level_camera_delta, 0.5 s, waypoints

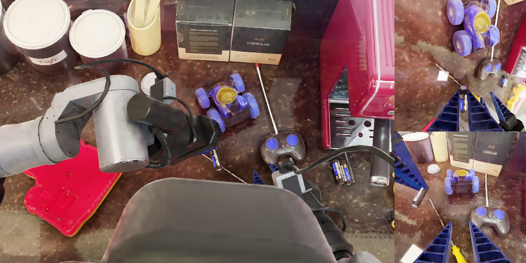R 125 863 238, -35 47 81, 92 0 40, 32. L 24 840 275, 45 87 21, 84 -49 24, 13. Camera 931, 0 94 34, 100 0 0

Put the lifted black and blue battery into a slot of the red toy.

R500500500500500500501 L363518457482554535487
